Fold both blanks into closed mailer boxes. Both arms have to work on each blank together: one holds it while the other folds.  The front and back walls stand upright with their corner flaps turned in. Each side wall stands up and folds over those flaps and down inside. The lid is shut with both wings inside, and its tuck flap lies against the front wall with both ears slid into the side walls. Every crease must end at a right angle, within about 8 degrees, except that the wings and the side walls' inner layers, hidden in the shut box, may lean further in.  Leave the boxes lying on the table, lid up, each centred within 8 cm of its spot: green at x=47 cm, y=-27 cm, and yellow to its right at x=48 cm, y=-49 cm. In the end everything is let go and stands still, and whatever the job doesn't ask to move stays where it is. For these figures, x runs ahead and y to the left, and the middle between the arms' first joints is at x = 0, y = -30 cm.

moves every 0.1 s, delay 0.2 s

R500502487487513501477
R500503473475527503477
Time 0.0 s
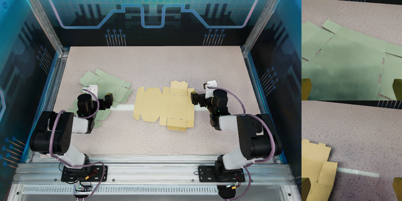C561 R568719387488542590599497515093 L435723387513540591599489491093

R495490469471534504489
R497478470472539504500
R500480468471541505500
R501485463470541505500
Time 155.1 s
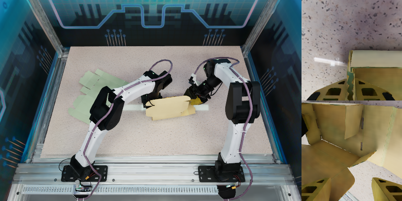C561 R549719367434572477572569506045 L500734372495600507599504516006

R496504489507507521500
R495502495505503512500
R495501500504501505500
R496502498502500502500
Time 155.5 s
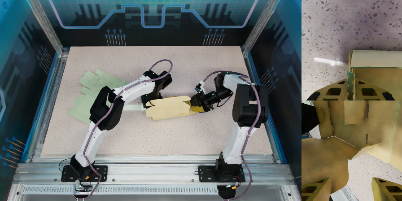C561 R550721363419556486557582503045 L500734372495600507599504516006

R497503505500499493500
R498504513498497485500
R500504522498497477500
R500505525497496473500
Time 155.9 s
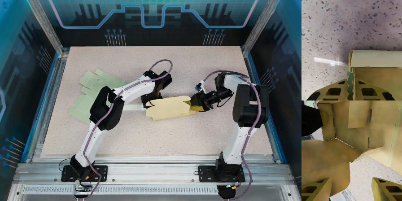C561 R550720364420558487558581506045 L500734372495600507599504516006

R499512508491498467500
R498519494487499462500
R495522484486499460500
R494519484488499459500
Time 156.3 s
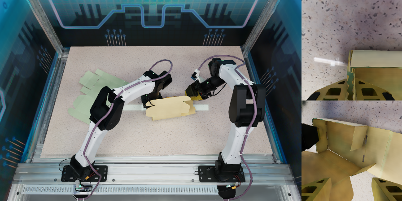C561 R547715374436576489574565516045 L500734372495600507599504516006

R499517489491501470500
R505517493493503481500
R511519494493504488500
R511518496493504491500
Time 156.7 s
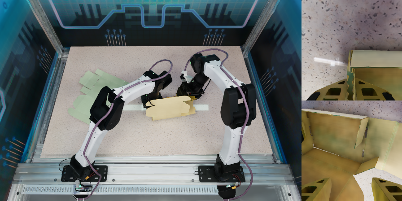C561 R541715371461591483589542518045 L500734372495600507599504516006

R509518497494503492500
R508517497494503493500
R507517498494503494500
R507517497494503494500
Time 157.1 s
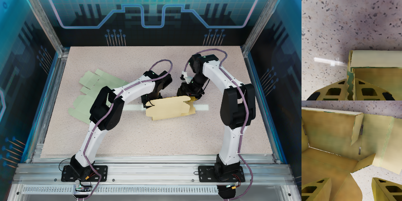C561 R542716371465592483591538517045 L500734372495600507599504516006

R506514498495502495500
R504508498497502497500
R502503499
hold
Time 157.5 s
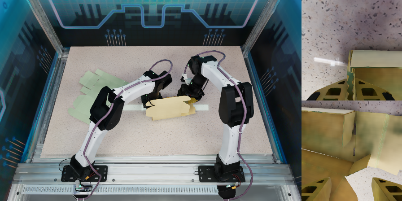C561 R543720370468593479593535513045 L500734372495600507599504516006

hold
hold
R499507495496498504500
R497513491492496508500
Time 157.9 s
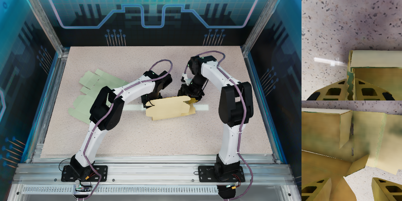C561 R543720370469593479593534512045 L500734372495600507599504516006

R496524489491496507500
R494530488493496506500
R493521488496496505500
R492512494499496505500
R491504501502497506500
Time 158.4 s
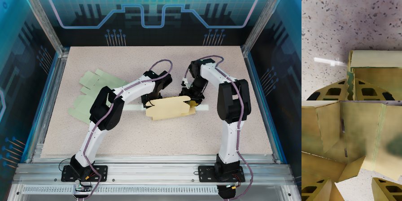C561 R545727367468590470593536509045 L500734372495600507599504516006

R491503502503497506500
R485503501503498506500
R479503500504499506500
R477502500503499505500
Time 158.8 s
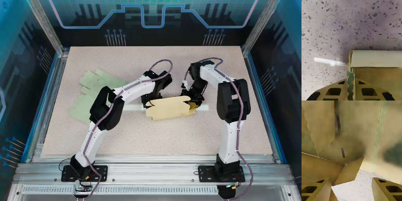C561 R545728367468589469593537509045 L500734372495600507599504516006

R475499500502499504500
R475497502502500503500
R476497504502501503500
R477497506502501503500
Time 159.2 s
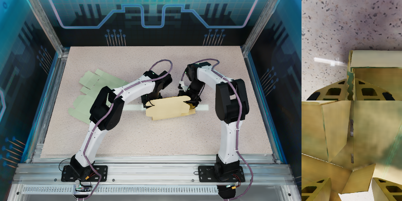C561 R540729366466589469592538511045 L500734372495600507599504516006

R477497507502501503500
R481497507503501503500
R485497507503501503500
R489497507503500503500
